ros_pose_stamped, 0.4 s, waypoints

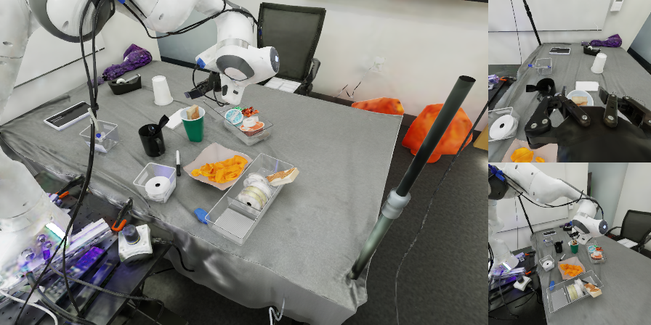R 589 -99 226, 0 87 -49, 100 -1 -2, 70. Camera -128 -672 717, 65 34 -68, 46 -89 0
pose: {position: {x: 0.5887, y: -0.0992, z: 0.2262}, orientation: {x: -0.618, y: -0.601, z: -0.354, w: 0.363}}
gripper: {position: 0.0704}

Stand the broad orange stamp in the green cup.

pose: {position: {x: 0.5894, y: -0.0999, z: 0.2246}, orientation: {x: -0.618, y: -0.601, z: -0.355, w: 0.362}}
gripper: {position: 0.0698}
